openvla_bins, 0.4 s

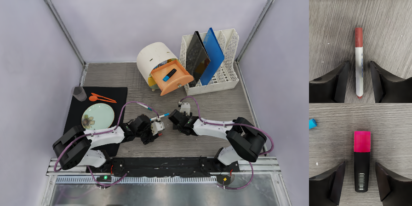R 158 124 1012, 5 -17 98, 100 0 -5, 54. L -13 193 979, 64 20 74, 31 82 -48, 38. Camera 963, -3 -50 -87

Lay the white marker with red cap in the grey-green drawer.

128 129 127 128 128 128 44 128 128 128 128 127 128 0
